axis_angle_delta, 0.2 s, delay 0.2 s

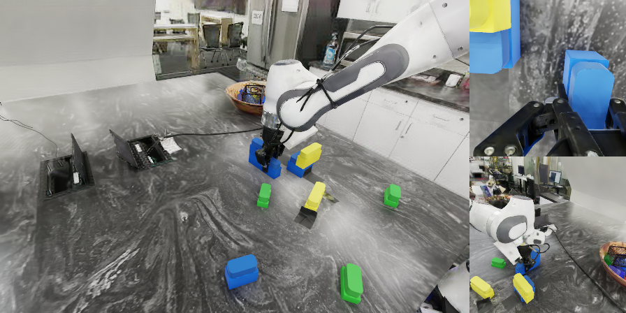R 610 -16 20, 0 -1 -100, 24 97 -1, 32. Camera 385 574 497, 43 -69 -58, -83 -55 4

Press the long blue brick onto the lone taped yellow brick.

position: -0.5 0.1 -0.1; rotation: 1.00 -0.03 0.04 0.7; gripper: 0.0
